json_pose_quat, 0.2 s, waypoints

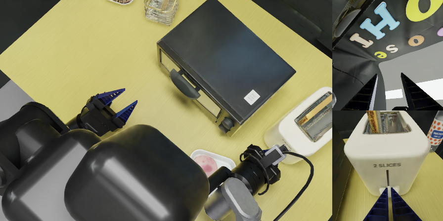R 430 -207 89, 86 -16 -49, -18 -98 0, 8. L 235 205 252, 84 -30 46, -4 81 59, 48. Camera 75 -67 1178, 21 18 -96, 65 -76 0
{"right": {"position": [0.430, -0.207, 0.089], "rotation": [0.044, 0.859, -0.079, 0.503], "gripper": 0.008}, "left": {"position": [0.235, 0.205, 0.252], "rotation": [0.838, 0.265, 0.448, 0.163], "gripper": 0.048}}

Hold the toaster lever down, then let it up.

{"right": {"position": [0.427, -0.207, 0.085], "rotation": [0.044, 0.863, -0.080, 0.497], "gripper": 0.009}, "left": {"rotation": [0.839, 0.265, 0.447, 0.163]}}
